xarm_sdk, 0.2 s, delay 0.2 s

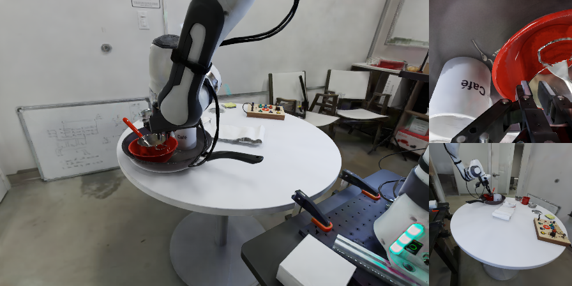R 627 271 85, 44 -5 -90, 14 99 1, 16. Camera -29 480 417, 75 -47 -47, -52 -85 3
arm.set_servo_cartesian([626.6, 271.3, 84.8, 179.1, 26.1, 171.6])
arm.set_gripper_position(157)

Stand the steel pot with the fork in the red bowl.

arm.set_servo_cartesian([620.6, 267.7, 168.7, 180.4, 25.9, 172.7])
arm.set_gripper_position(586)
